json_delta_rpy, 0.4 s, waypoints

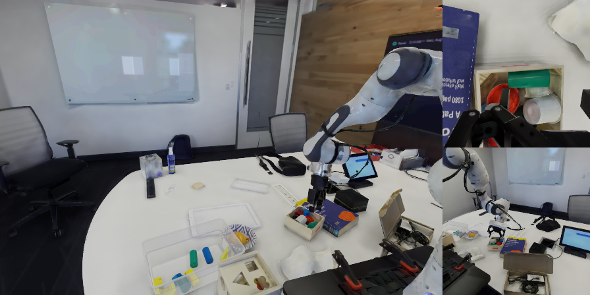R 484 -64 120, -32 19 -93, -40 86 31, 80. Camera -165 592 720, 89 -28 -36, -28 -96 3

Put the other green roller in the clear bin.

{"arm": {"position": {"x": -9.9, "y": 4.5, "z": -58.6}, "rotation": {"roll": -3.4, "pitch": -1.6, "yaw": 0.3}}}
